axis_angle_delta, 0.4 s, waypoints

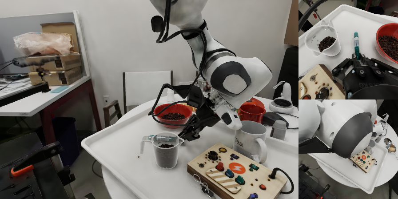R 574 -6 22, -38 54 -75, 82 58 0, 19. Camera 166 -343 403, 59 71 -39, 75 -66 -7

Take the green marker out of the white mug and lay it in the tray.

position: -0.3 0.1 0.1; rotation: 0.67 0.62 0.41 1.0; gripper: 0.0
